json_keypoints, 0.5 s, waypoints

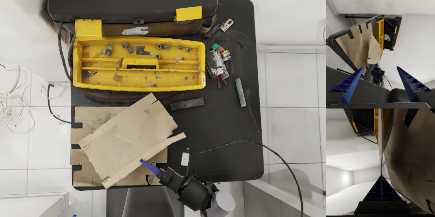R 170 3 103, 57 79 -22, -19 -13 -97, 1. L 19 222 187, 90 -33 -29, 31 1 95, 102. Camera 304 5 851, 6 -9 -99, 0 -100 9
{"right": {"points": [100.8, -91.8, 129.4, 171.5, 4.5, 113.9, 167.5, 1.7, 93.1]}, "left": {"points": [-88.8, 261.6, 221.4, 37.7, 222.1, 245.4, 0.2, 220.9, 128.9]}}

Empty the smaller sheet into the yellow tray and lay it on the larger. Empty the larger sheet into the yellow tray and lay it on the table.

{"right": {"points": [88.8, -65.9, 94.5, 154.2, 31.2, 66.6, 149.0, 27.2, 47.7]}, "left": {"points": [-88.9, 261.4, 221.4, 37.8, 222.0, 245.8, 0.0, 220.8, 128.4]}}
